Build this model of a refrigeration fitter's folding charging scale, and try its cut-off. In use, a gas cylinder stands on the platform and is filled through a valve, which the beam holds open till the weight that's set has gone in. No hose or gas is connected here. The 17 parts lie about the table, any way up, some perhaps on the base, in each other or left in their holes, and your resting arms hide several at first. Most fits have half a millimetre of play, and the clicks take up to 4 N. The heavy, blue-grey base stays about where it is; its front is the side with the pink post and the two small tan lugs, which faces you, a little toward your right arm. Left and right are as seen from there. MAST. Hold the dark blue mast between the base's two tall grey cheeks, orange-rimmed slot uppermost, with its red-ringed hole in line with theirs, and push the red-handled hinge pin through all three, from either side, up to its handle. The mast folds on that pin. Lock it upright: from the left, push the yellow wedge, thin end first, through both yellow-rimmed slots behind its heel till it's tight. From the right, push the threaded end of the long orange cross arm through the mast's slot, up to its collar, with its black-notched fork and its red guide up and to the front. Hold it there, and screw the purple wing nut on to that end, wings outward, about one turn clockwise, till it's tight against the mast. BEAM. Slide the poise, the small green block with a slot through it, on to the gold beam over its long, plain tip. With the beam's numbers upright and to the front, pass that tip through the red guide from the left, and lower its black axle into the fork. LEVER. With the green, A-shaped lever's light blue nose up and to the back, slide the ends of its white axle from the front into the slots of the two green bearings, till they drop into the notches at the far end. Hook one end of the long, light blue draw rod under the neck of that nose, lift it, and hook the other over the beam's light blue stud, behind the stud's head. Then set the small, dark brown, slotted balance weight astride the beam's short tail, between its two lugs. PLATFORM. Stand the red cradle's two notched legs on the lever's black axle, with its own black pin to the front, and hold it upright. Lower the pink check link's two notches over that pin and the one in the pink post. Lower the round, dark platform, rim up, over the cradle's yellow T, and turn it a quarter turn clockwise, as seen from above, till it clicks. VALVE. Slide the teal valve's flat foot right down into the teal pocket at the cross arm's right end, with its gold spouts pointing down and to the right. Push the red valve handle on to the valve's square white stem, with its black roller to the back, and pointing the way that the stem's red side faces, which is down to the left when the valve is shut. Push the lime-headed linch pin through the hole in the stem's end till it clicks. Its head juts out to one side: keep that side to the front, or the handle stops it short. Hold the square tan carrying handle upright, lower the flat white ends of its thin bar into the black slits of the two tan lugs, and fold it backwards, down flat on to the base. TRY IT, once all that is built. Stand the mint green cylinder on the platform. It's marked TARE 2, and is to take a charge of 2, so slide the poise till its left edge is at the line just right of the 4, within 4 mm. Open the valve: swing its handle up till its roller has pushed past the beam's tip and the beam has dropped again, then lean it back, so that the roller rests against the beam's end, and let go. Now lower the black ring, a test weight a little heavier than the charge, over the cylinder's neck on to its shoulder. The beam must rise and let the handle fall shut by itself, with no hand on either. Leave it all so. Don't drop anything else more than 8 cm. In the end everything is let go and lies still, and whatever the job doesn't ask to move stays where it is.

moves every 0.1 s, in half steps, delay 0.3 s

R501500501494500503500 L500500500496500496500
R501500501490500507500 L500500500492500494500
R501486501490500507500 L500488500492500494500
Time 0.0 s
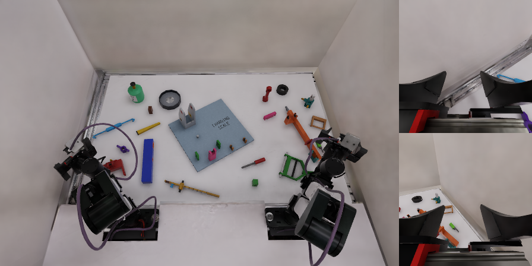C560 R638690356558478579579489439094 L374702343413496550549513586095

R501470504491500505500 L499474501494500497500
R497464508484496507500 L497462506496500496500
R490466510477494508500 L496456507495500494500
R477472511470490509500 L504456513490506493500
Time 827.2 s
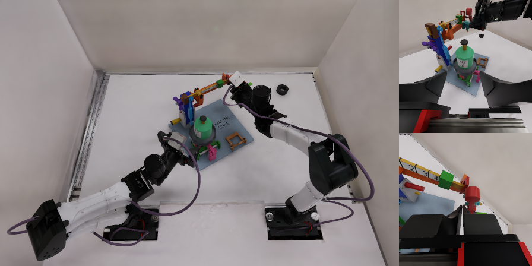C560 R538685408451520585573455552002 L494688351553506584584500447091

R509476466
R514452459510498505500
R518442452511498506500
R515452458510496505500
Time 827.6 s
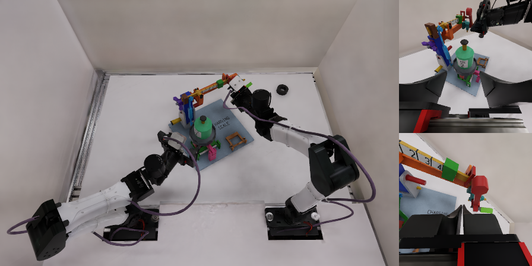C560 R539689404452523585572456553002 L494688351553506584584500447091

R508460473508496503500
R500474489506496503500
R499492493
R500492494
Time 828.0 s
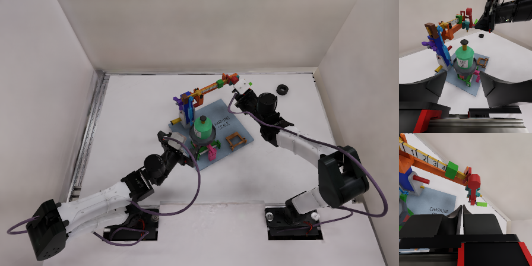C560 R541684400451519585573455552002 L494688351553506584584500447091

R500492494
R500490494
R502490496
R502490496
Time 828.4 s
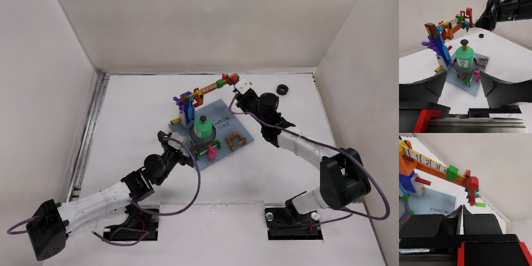C560 R541683399450518585573455552002 L494688351553506584584500447091

R503492497
R501496499
hold
hold
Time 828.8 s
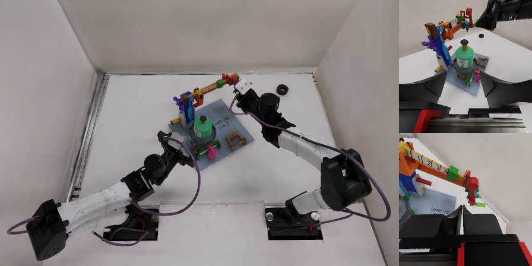C560 R541682399450518585572455553002 L494688351553506584584500447091

hold
R520502503490506504540
R542504507480510508540
R569506509473516512540
R583496512474520513540
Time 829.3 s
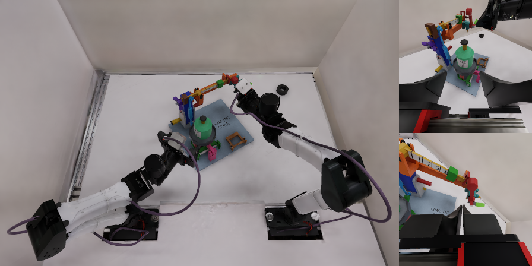C560 R541682398450517585573455552007 L494688351553506584584500447091

R568486510480516514537
R563492512483516514521
R563502515481516515500
R570510516480518514500
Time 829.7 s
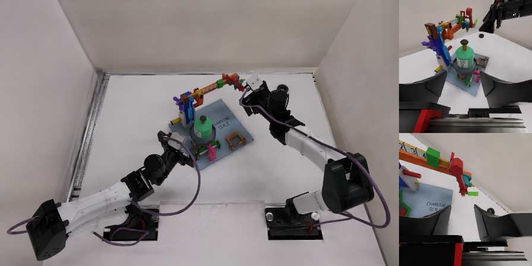C560 R553685400457526587579464550070 L494688351553506584584500447091

R573512528481520515500
R568514537484520515500
R565520546484518515500
R561532556483518514500
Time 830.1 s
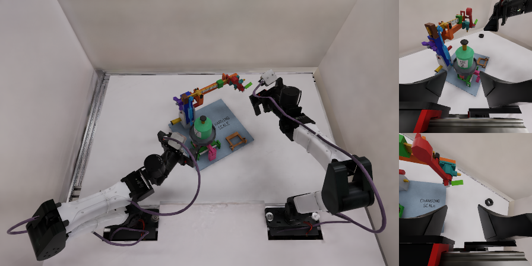C560 R568687401467533588587474542081 L494688351553506584584500447091

R556536562485516514500
R550536568487514512500
R550536571490514512500
R550532574494512511500
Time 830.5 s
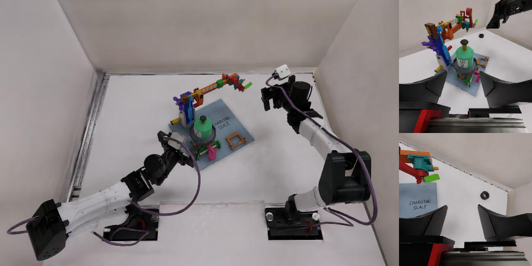C560 R578690407474537589592481535081 L494688351553506584584500447091

R549530575497512511500
R549532572498512510500
R550534571498512510500
R552536569500512508500
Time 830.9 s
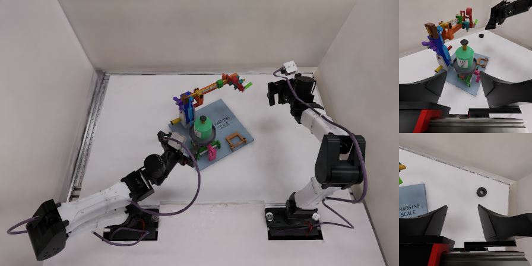C560 R588698417480543588596489527081 L494688351553506584584500447091

R553542565500510508500
R552548561500510508500
R549552558500510508500
R547554552500508508500
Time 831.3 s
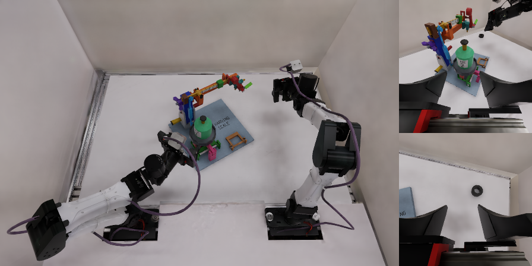C560 R597706424485546588598494520081 L494688351553506584584500447091

R541552546501508507500
R536546541503506506500
R529536536501506504500
R517518533
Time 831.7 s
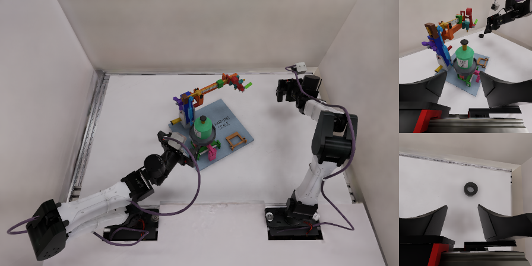C560 R604716429488549586599497515081 L494688351553506584584500447091

R510512534
R507512534
R507516534504502502500
R508520531
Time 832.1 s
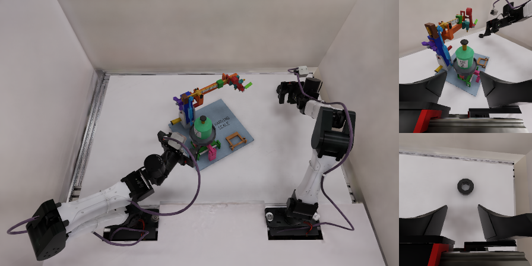C560 R608722431490551585599500512081 L494688351553506584584500447091

R508518529501502501500
R508514529
R509514530501502499500
R506510524
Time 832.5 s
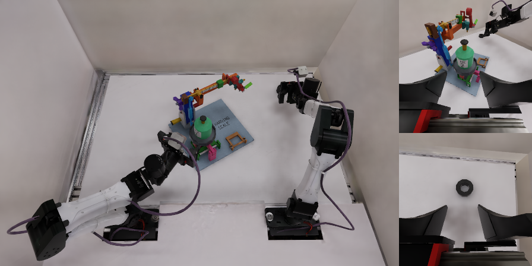C560 R609725433490551585599500512081 L494688351553506584584500447091

R502508520503500500500
R501508516
R501506516
R501506516
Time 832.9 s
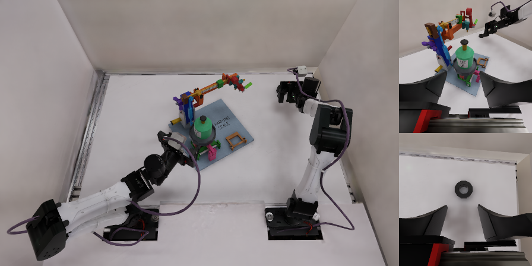C560 R609726435490551585599500511081 L494688351553506584584500447091

R501506516
R501506516
R501506516
R501506513
R501502510
R500496506
R500492506
R500494503
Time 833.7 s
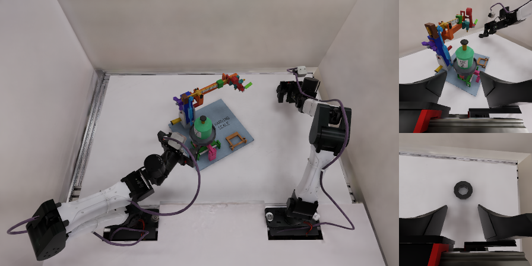C560 R610728436490551585599501511081 L494688351553506584584500447091

hold
hold
hold
R495512513497500503500
